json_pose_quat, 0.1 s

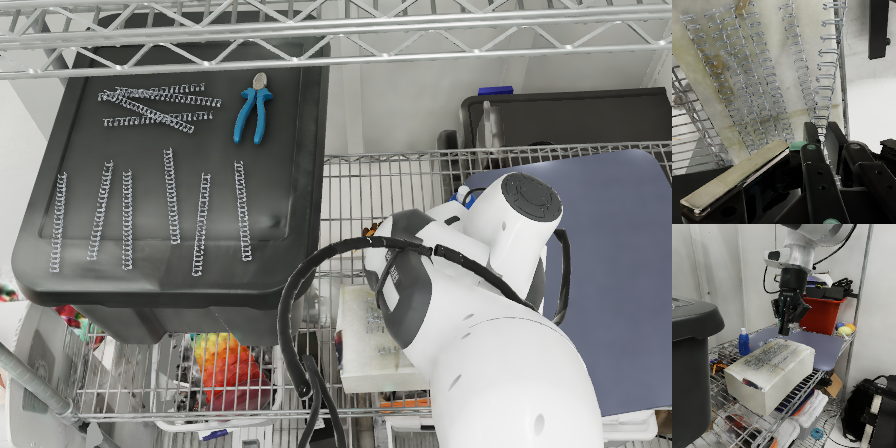R 586 -66 198, 2 26 -96, -98 18 3, 12. Camera 149 -4 1150, 54 7 -84, 4 -100 -6
{"arm": {"position": [0.586, -0.066, 0.198], "rotation": [0.092, -0.635, 0.761, 0.097], "gripper": 0.012}}

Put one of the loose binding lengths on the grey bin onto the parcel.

{"arm": {"position": [0.603, -0.065, 0.156], "rotation": [0.099, -0.712, 0.687, 0.106], "gripper": 0.000}}
